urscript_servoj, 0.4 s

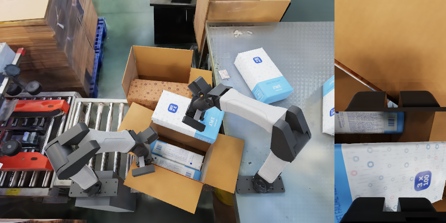R joints 41 103 78 -43 -5 -115, 345 -83 427, 23 31 -92, 34 86 37, 0. L joints -53 95 37 -25 10 116, 172 136 278, -6 -20 -98, -17 97 -19, 0. Camera -122 46 1212, 48 -1 -88, -2 -100 0
servoj([0.7172, 1.7891, 1.3594, -0.7559, -0.0843, -2.0152]) # right
rq_move(255) # right
servoj([-0.9324, 1.6561, 0.6455, -0.4316, 0.1691, 2.0273]) # left
rq_move(255) # left

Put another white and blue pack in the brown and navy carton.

servoj([0.7203, 1.7899, 1.3491, -0.7430, -0.0748, -2.0131]) # right
servoj([-0.9328, 1.6562, 0.6474, -0.4340, 0.1697, 2.0269]) # left
